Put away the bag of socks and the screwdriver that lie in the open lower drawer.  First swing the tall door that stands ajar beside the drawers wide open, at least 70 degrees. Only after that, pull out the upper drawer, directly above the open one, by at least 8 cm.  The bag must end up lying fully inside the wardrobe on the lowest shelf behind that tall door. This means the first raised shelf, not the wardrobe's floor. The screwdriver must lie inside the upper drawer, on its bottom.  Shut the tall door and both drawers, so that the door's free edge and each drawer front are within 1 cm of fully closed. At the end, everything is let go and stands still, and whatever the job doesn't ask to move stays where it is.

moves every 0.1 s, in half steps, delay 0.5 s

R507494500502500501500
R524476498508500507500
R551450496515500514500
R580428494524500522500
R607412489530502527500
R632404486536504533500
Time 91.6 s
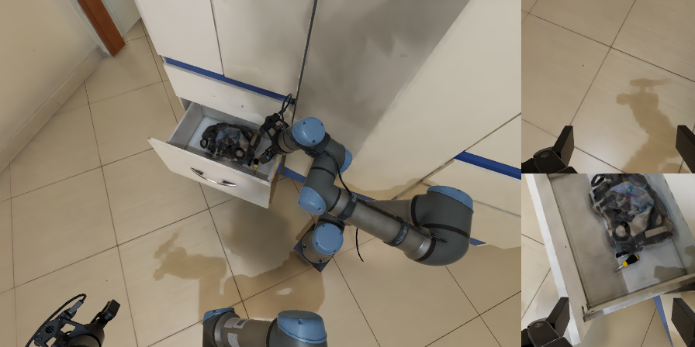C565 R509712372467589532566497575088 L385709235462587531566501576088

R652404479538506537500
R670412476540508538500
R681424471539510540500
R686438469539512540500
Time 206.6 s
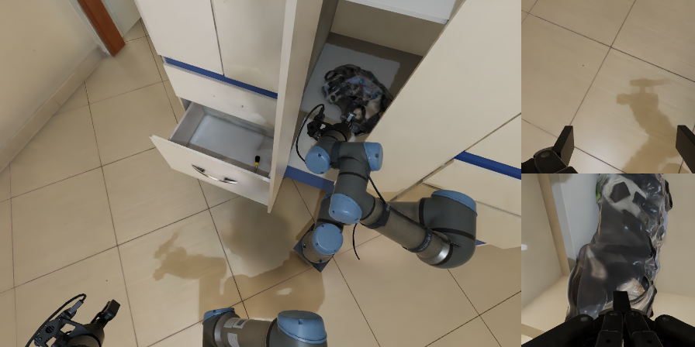C565 R585690393553540575523408532001 L385709235462587531566501576088

R515502530
R515502530
R514502532
R514502532
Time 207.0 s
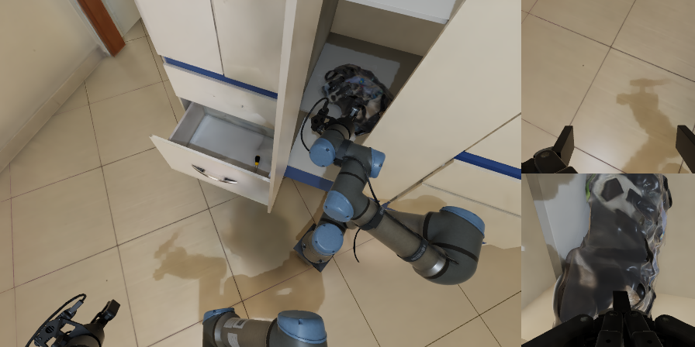C565 R588690398553541574525409532001 L385709235462587531566501576088

R511504528
R514504527
R511504528
R514504532
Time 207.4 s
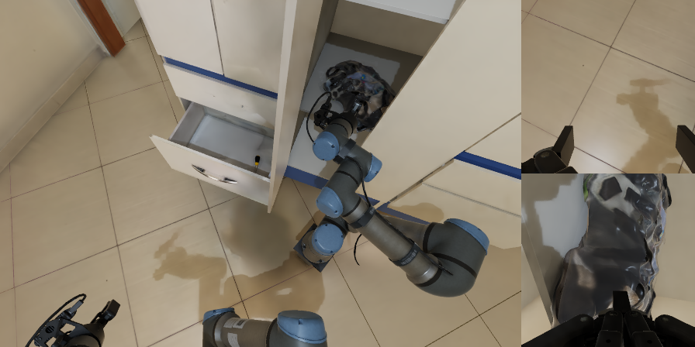C565 R591690403554540574525408532001 L385709235462587531566501576088

R512504531
R513504529
R511504528
R511504525
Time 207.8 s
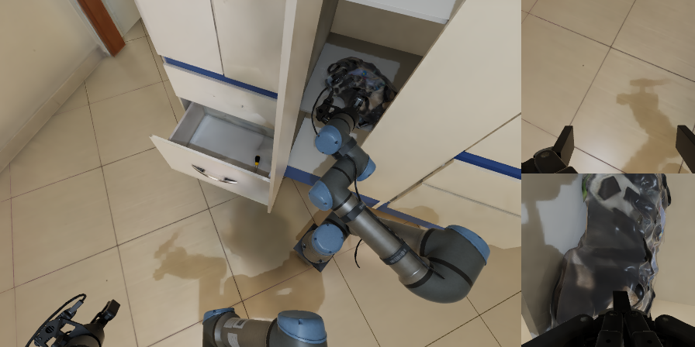C565 R593690408554540574525408532001 L385709235462587531566501576088

R508504519
R507504516
R506504517
R508504519
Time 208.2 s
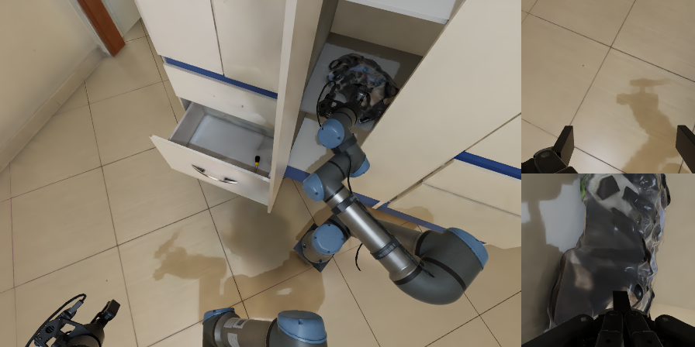C565 R595690414554540574525408532001 L385709235462587531566501576088

R506504517
R505504515
R505502515
R504502512
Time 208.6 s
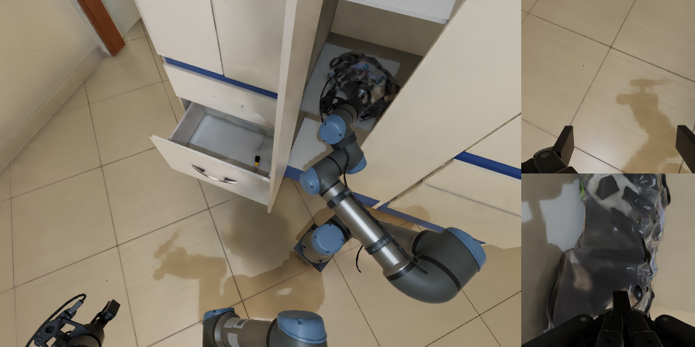C565 R597690417554540574524408532000 L385709235462587531566501576088

R504502512
R503504511
R504504509
R502504508
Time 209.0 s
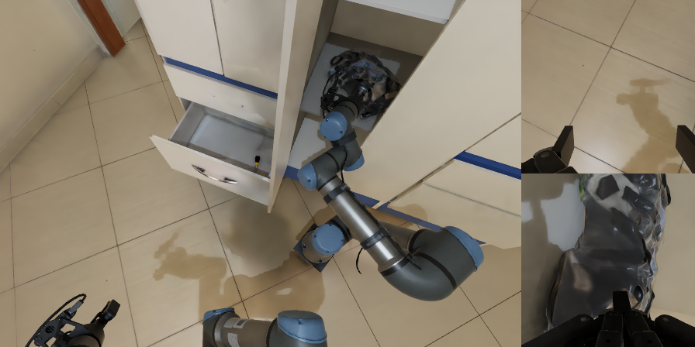C565 R598690420554540574524408532000 L385709235462587531566501576088

R502504508
R502502508
R503504507
R501502505
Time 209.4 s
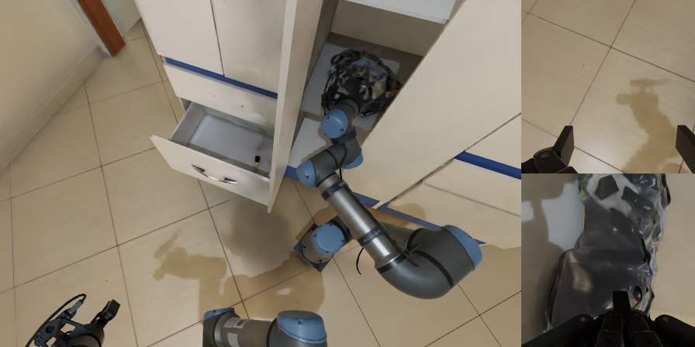C565 R598690421554540574524408532000 L385709235462587531566501576088

R501504505
R501504505
R503504507
R503504507
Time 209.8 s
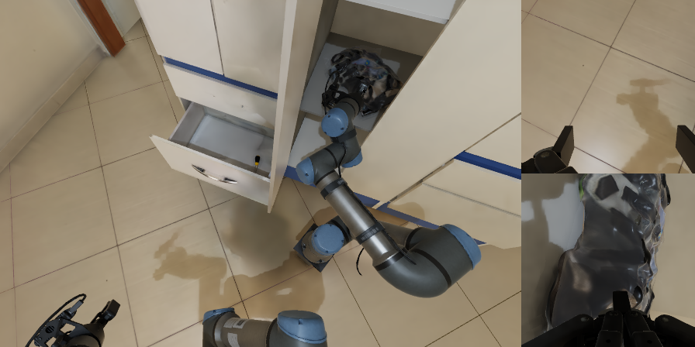C565 R599690423554540574524408532000 L385709235462587531566501576088

R502502508
R500502507
R500504507
R501504505
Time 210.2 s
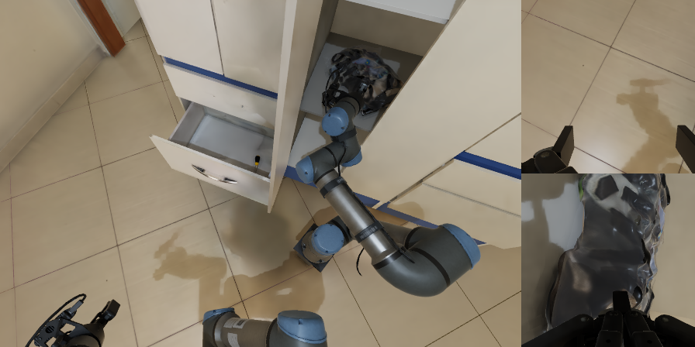C565 R599690423554540574524408532000 L385709235462587531566501576088

R501504503
hold
hold
hold
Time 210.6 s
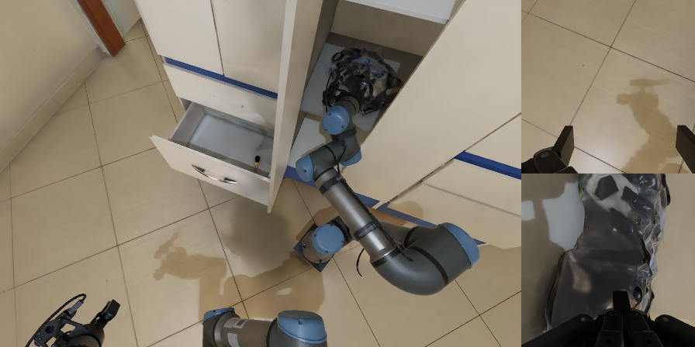C565 R600690424554540574524408532000 L385709235462587531566501576088

R493492496497496501500
R473458484495482504500
R447410456493464508500
R429364420494444510500
R424336373496430511500
R436322326500418512500
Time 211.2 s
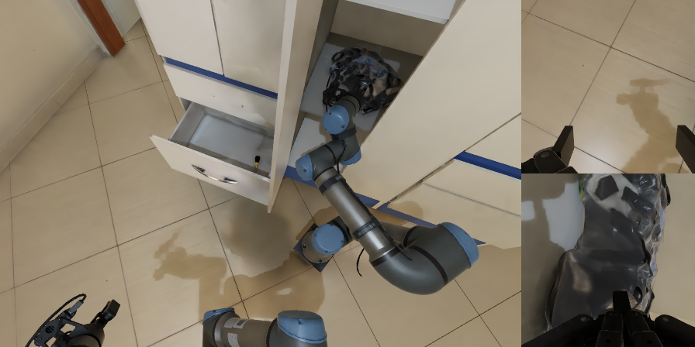C565 R600690425553540574524409532000 L385709235462587531566501576088

R459328284504412509500
R491350254509412508500
R521382247513416505500
R541418264516426505500
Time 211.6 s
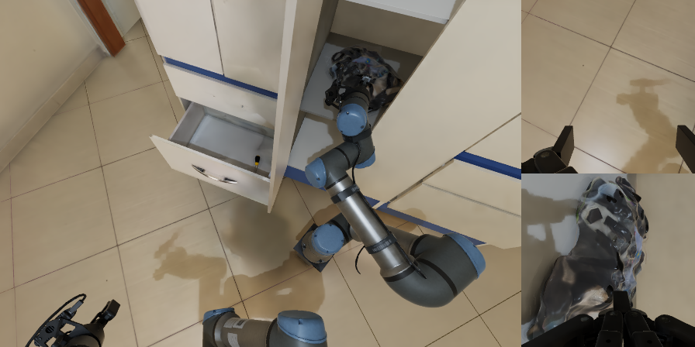C565 R589669412527546585518411543001 L385709235462587531566501576088

R548450307515442502500
R537476375511464502500
R518490443506484501500
R505498487
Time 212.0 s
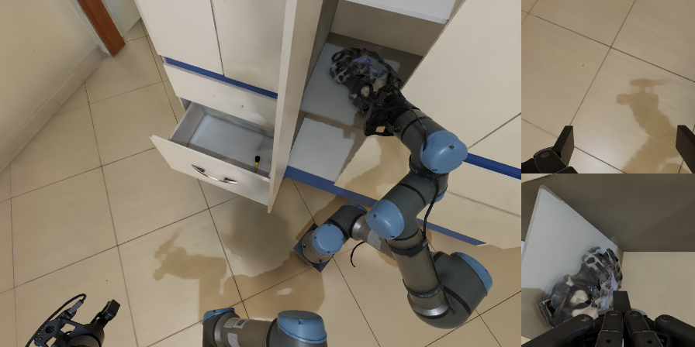C565 R585641371476542587499410543001 L385709235462587531566501576088

hold
hold
hold
hold
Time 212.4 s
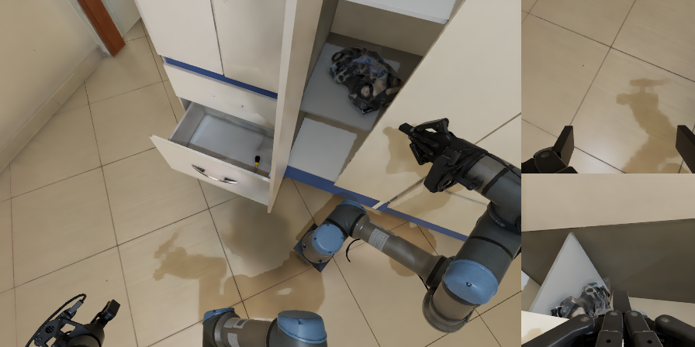C565 R591635344452536580489407535001 L385709235462587531566501576088

L499498509500504500500
L497496533503514499500
L494492569507528500500
L493488610512542500500
L500486647513556501500
L512486682518568501500
L532488711521578501500
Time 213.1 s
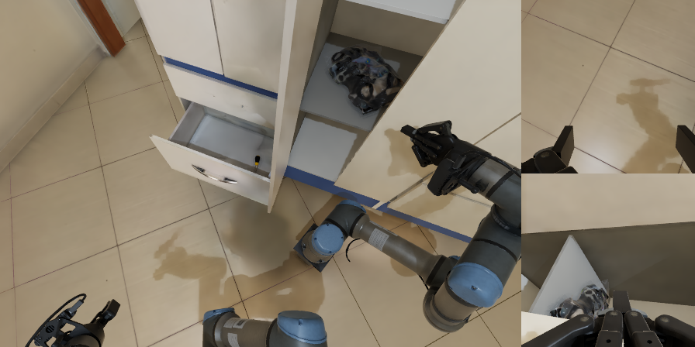C565 R592635344452535580489407535001 L385709236463587532567501574088

L558492733524584498500
L592496751525588497500
L628504761528590496500
L666512760531592495500
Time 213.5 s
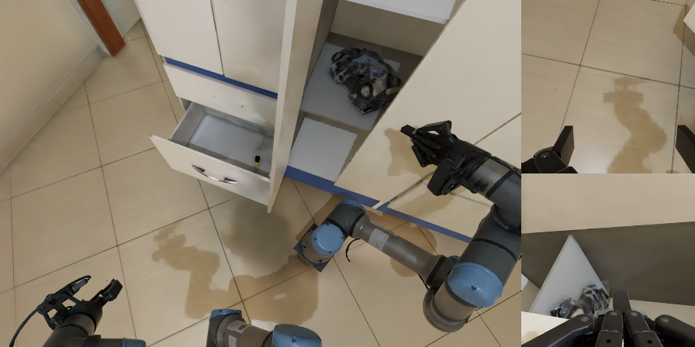C565 R592635344452535580489407535001 L385707260476584549587496549088

L618512664521558496500
L639516653520558493500
L673522659522562490500
L658522641520556491500
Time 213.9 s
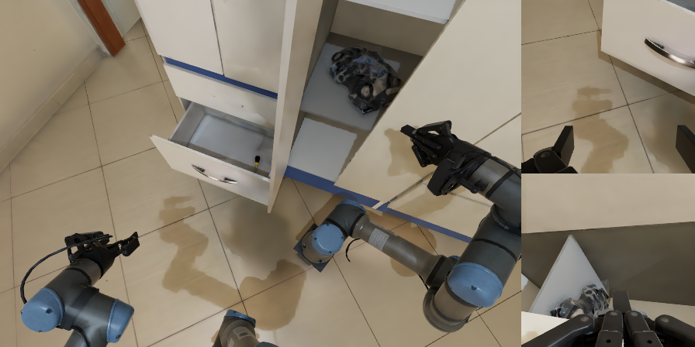C565 R591635344452535580489407535001 L400706304509574566600491496088

L668528620520552491500
L694532612522554490500
L677530601520548491500
L671530577518542490500
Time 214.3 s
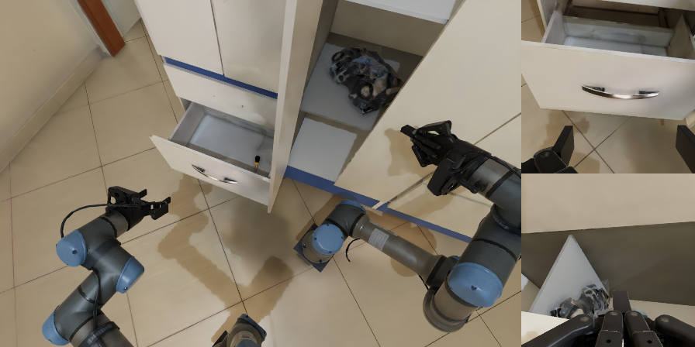C565 R591635344452535580489407535001 L427709337541563566588491454088

L678532565516542489500
L736544574521554485500
L697538548517544487500
L649532528513532489500
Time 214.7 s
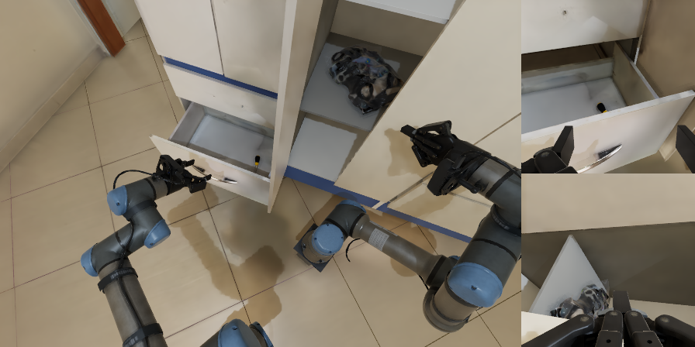C565 R591635344452535580489407535001 L461715359566552555567494426088

L591520515509520493500
L540510508502508497500
L511502502
hold
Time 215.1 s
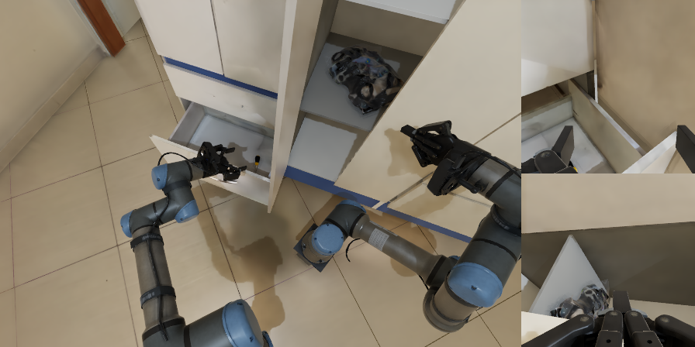C565 R591635344452535580489407535001 L494721369582541540545498411088

hold
hold
L507500500500500500460
L517500499500500500460
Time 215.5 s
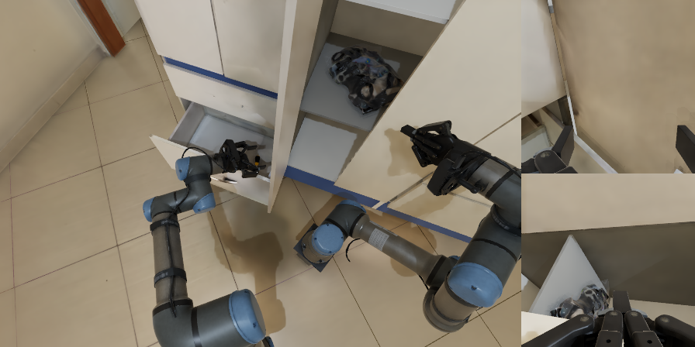C565 R591635344452535580489407535001 L505723371586537534537500407088

L527500498500500500460
L532502498500500500460
L523500497500500500460
L524500498500500500460
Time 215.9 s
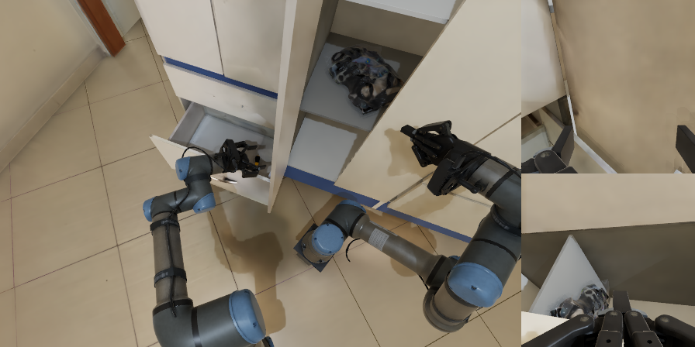C565 R592635344452535580489407535001 L506723371586537534537500407087

L525500497500500500464
L530500497500500500480
L530502497500500500493
L532500498
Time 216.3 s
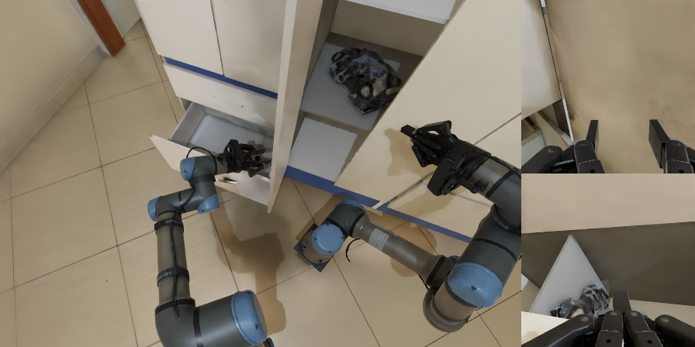C565 R592635344452535580489407535001 L511723371586537535537500407036

L530500497
L527502502
L529504506
L532504510
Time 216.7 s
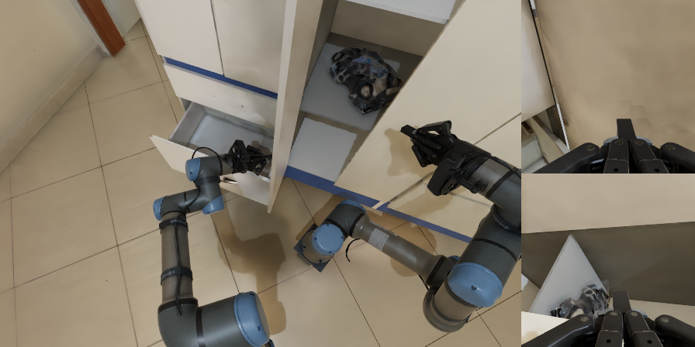C565 R592635344452535580489407535001 L515723370586537535537500407000

L534500509
L524500507
L524500507
L525500508
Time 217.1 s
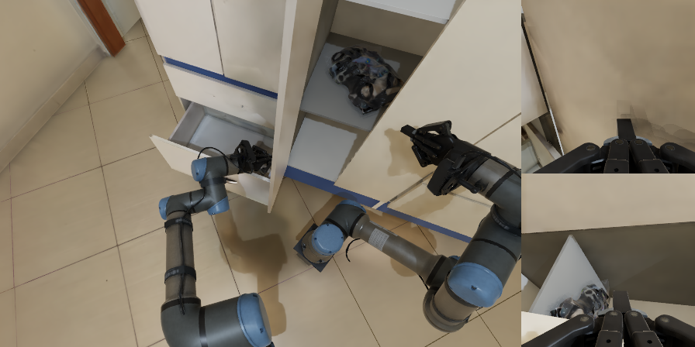C565 R592635344452535580489407535001 L520723370586537535537500407000

L532500510
L534500509
L534500509
L533500511500498500500
